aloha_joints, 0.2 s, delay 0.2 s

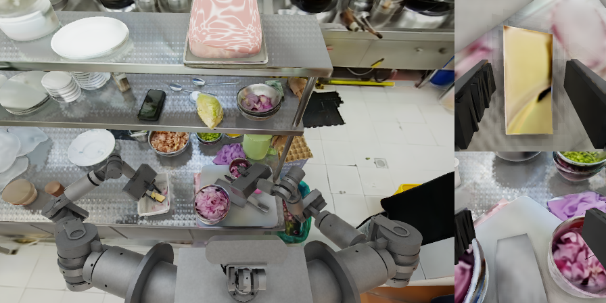R joints 144 -96 -118 -109 13 109 12, 407 4 225, 59 56 -58, 68 -73 0, 70. L joints 37 31 -37 -109 -94 90 52, 378 401 31, -21 -43 -88, -91 42 1, 46. Camera -102 37 1184, 55 -1 -84, -1 -100 0
[0.643, 0.537, -0.647, -1.910, -1.635, 1.563, 0.915, 0.48, 2.519, -1.677, -2.057, -1.901, 0.224, 1.901, 0.210, 0.73]

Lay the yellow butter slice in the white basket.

[0.571, 0.563, -0.772, -1.909, -1.736, 1.699, 0.856, 0.48, 2.519, -1.677, -2.057, -1.901, 0.224, 1.901, 0.210, 0.73]
